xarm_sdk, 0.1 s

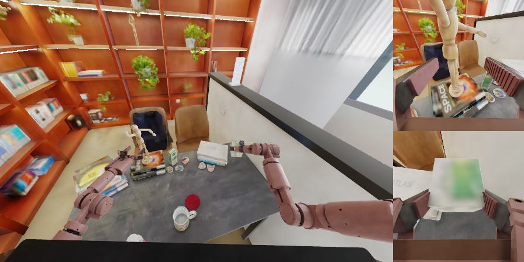R 706 -300 142, 70 -6 -71, -7 -100 1, 67. L 582 341 250, 97 -16 -17, -16 -99 1, 80. Base. Camera 60 4 789, 80 -1 -61, 1 -100 3
right.set_servo_cartesian([706.3, -300.1, 142.1, 179.4, -44.5, -3.7])
right.set_gripper_position(703)
left.set_servo_cartesian([582.3, 341.4, 250.4, 176.0, -79.9, -5.5])
left.set_gripper_position(839)
base.move(0.0, 0.0, 0.0)

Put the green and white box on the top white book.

right.set_servo_cartesian([721.1, -247.8, 157.7, 179.5, -44.3, 6.8])
right.set_gripper_position(277)
left.set_servo_cartesian([582.3, 341.5, 250.4, 175.6, -79.9, -5.2])
left.set_gripper_position(850)
base.move(0.0, 0.0, -0.1)
